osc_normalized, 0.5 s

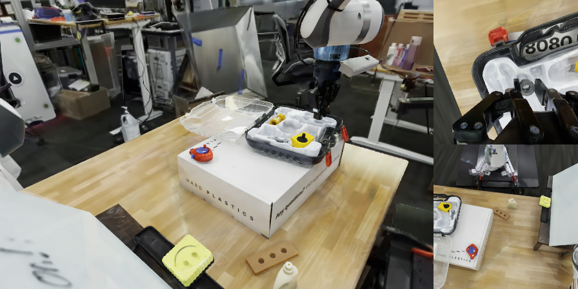R 432 -377 186, 0 1 -100, 33 94 1, 23. Camera 276 455 538, 47 -73 -50, -85 -53 -3

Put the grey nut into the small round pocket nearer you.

[0.001, -0.001, -0.003, 0.000, 0.000, 0.000, 1.00]
